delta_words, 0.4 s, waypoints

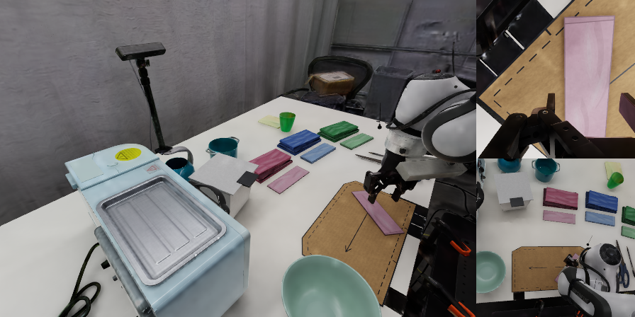R 415 470 497, 2 100 -3, -100 1 -9, 68. Camera 523, 0 55 84, 100 0 0

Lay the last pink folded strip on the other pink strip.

R left 4 down 40 near 7 tipaway 2 ccw 2 tipleft 1 open 1
